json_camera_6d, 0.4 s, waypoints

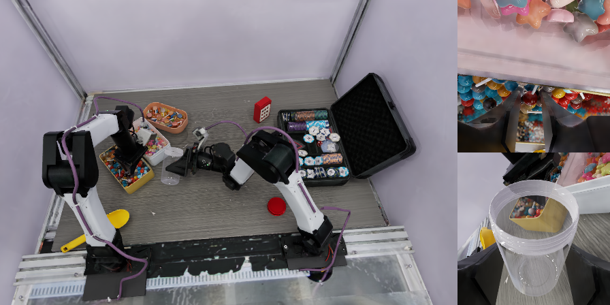R -194 42 944, -97 -19 12, 16 -22 96, 64. L -364 61 997, 2 55 84, 85 42 -30, 25. Camera 894, -2 -54 -84
{"right": {"position": [-0.194, 0.042, 0.944], "rotation": [0.162, -0.957, -0.240, 0.157, -0.215, 0.964], "gripper": 0.064}, "left": {"position": [-0.364, 0.061, 0.997], "rotation": [0.520, -0.720, 0.458, 0.854, 0.424, -0.303], "gripper": 0.025}}

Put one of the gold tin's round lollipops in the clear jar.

{"right": {"position": [-0.193, 0.043, 0.943], "rotation": [0.159, -0.958, -0.239, 0.157, -0.215, 0.964], "gripper": 0.022}, "left": {"position": [-0.366, 0.062, 1.000], "rotation": [0.521, -0.717, 0.464, 0.854, 0.421, -0.306], "gripper": 0.024}}
